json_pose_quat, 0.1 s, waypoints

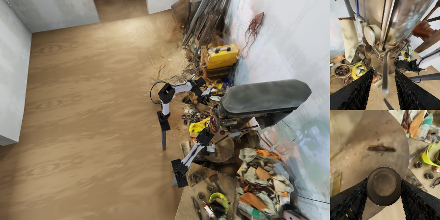R 354 -107 25, 51 -27 -82, -40 -91 4, 61. L 380 208 431, 51 -67 -54, -70 -69 20, 47. Camera -166 -408 1599, 13 48 -87, 96 -27 0
{"right": {"position": [0.354, -0.107, 0.025], "rotation": [0.083, 0.934, -0.191, 0.291], "gripper": 0.061}, "left": {"position": [0.380, 0.208, 0.431], "rotation": [0.264, 0.827, -0.292, 0.402], "gripper": 0.047}}

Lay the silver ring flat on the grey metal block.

{"right": {"position": [0.364, -0.110, 0.075], "rotation": [0.063, 0.913, -0.194, 0.353], "gripper": 0.020}, "left": {"position": [0.374, 0.204, 0.411], "rotation": [0.267, 0.823, -0.316, 0.388]}}
